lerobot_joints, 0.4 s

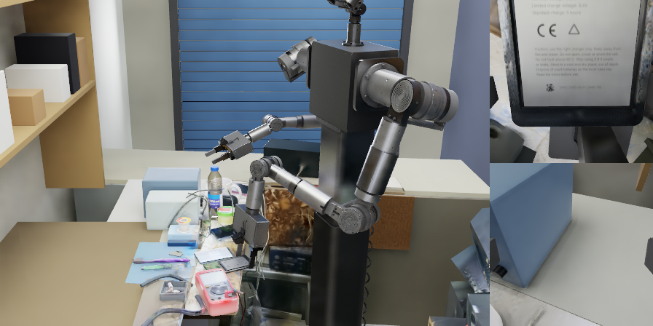R joints 61 -72 -77 -120 27 24 -8, 369 -418 153, 93 1 -37, 2 -100 2, 80. L joints -105 -95 146 -95 -2 103 -62, 440 166 18, 16 2 -99, 11 -99 0, 79. Camera 990 1676 927, -32 -88 -34, -94 34 0
{"right_j1.pos": 60.6, "right_j2.pos": -72.1, "right_j3.pos": -76.9, "right_j4.pos": -119.5, "right_j5.pos": 27.5, "right_j6.pos": 24.3, "right_j7.pos": -7.5, "right_grip.pos": 100, "left_j1.pos": -105.2, "left_j2.pos": -94.6, "left_j3.pos": 145.8, "left_j4.pos": -95.3, "left_j5.pos": -2.1, "left_j6.pos": 103.5, "left_j7.pos": -62.3, "left_grip.pos": 99}

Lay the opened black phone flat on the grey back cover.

{"right_j1.pos": 60.8, "right_j2.pos": -72.2, "right_j3.pos": -76.8, "right_j4.pos": -119.7, "right_j5.pos": 27.5, "right_j6.pos": 24.7, "right_j7.pos": -7.5, "right_grip.pos": 100, "left_j1.pos": -105.3, "left_j2.pos": -94.8, "left_j3.pos": 145.8, "left_j4.pos": -95.6, "left_j5.pos": -2.9, "left_j6.pos": 104.2, "left_j7.pos": -62.0, "left_grip.pos": 100}
